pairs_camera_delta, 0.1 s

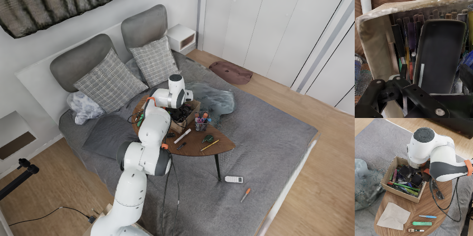R 19 -24 1350, 8 55 83, -75 -51 42, 76. Camera 1094, 0 -64 -77

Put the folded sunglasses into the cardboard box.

position x=-3 y=-13 z=-19 rotation rx=-0.1 ry=+0.6 rz=+0.8 grip=-1
